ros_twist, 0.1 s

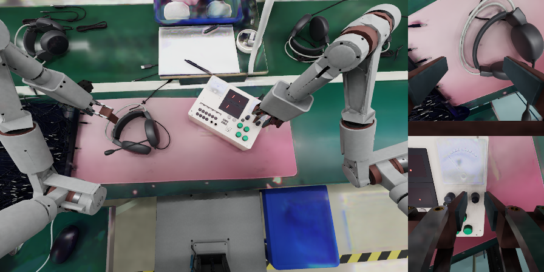R 381 -155 98, 0 0 -100, -52 -85 0, 25. L 397 339 116, -10 -9 -99, -34 -93 12, 78. Camera 228 49 606, 21 -3 -98, -2 -100 3

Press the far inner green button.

right_twist: {linear: {x: -0.004, y: 0.098, z: 0.040}, angular: {x: -0.01, y: -0.01, z: -0.02}}
right_gripper: {position: 0.016}
left_twist: {linear: {x: 0.000, y: 0.000, z: 0.000}, angular: {x: 0.00, y: 0.00, z: 0.00}}
left_gripper: {position: 0.078}
